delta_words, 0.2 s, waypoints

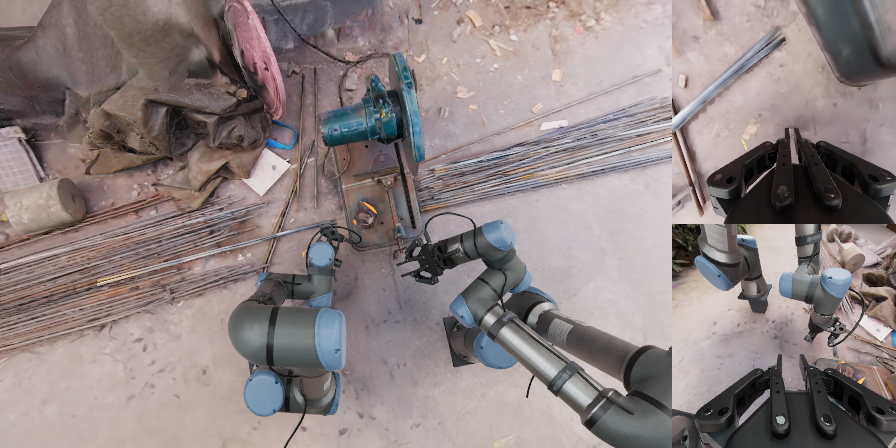R 198 1145 47, -67 70 -25, -35 0 94, 29. L -40 1438 98, 1 100 3, 92 0 -38, 9. Camera 1467, 0 99 16, 100 0 0

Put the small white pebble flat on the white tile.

R right 0 L left 1 up 16 tipaway 0 close 9
